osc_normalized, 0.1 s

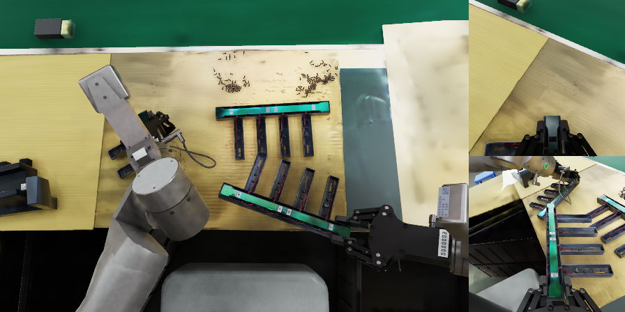R 349 -164 79, 15 88 -45, 90 -31 -31, 23. L 537 163 25, 61 36 -71, 50 -86 0, 22. Camera 360 -38 612, 19 6 -98, 1 -100 -6

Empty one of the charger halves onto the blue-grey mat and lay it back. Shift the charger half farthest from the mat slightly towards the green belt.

[-0.009, 0.002, 0.017, 0.026, 0.055, -0.104, 1.00, -0.002, 0.003, -0.004, -0.003, 0.002, 0.005, -0.13]
